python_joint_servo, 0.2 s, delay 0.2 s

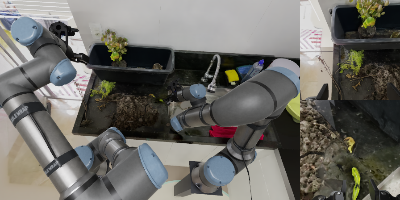R joints -54 -105 -141 10 100 -14, 456 -81 62, 34 46 -82, 80 -60 -1, 37. L joints -45 -52 -109 -86 70 42, 372 359 443, 50 2 -86, -2 -100 -3, 87. Camera -159 -3 993, 54 3 -84, 7 -100 1
right.servo_j([-0.938, -1.835, -2.460, 0.171, 1.744, -0.249])
right.gripper.move(0.037)
left.servo_j([-0.787, -0.911, -1.908, -1.494, 1.223, 0.734])
left.gripper.move(0.087)

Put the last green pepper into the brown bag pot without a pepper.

right.servo_j([-0.932, -1.902, -2.447, 0.226, 1.740, -0.244])
right.gripper.move(0.038)
left.gripper.move(0.088)
